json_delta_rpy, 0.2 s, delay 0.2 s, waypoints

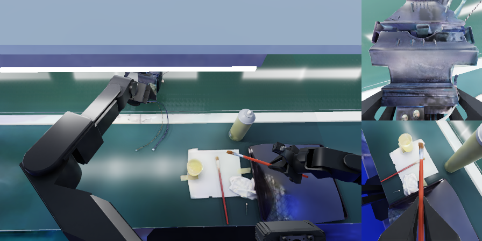R 311 -167 152, 21 48 -85, 90 -44 -3, 8. L 618 300 147, 45 -12 -89, -29 -96 -1, 77. Camera 95 177 896, 47 -5 -88, -4 -100 4

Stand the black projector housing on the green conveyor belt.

{"right": {"position": {"x": -9.8, "y": -103.8, "z": -29.9}, "rotation": {"roll": 3.3, "pitch": -3.2, "yaw": -3.4}, "grip": 0.00}, "left": {"position": {"x": 62.1, "y": -44.9, "z": -36.5}, "rotation": {"roll": -0.9, "pitch": -0.3, "yaw": 15.4}, "grip": 0.36}}
